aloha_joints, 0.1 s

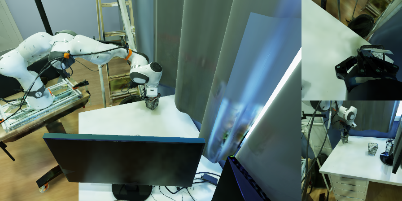R joints 30 60 21 -66 -2 113 36, 471 539 99, -33 8 -94, -12 98 13, 5. Camera 1191 -101 938, -54 51 -66, 69 73 0
[0.518, 1.046, 0.375, -1.157, -0.035, 1.970, 0.631, 0.06]

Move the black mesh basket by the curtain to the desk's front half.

[0.512, 1.028, 0.376, -1.192, -0.034, 1.998, 0.616, 0.00]
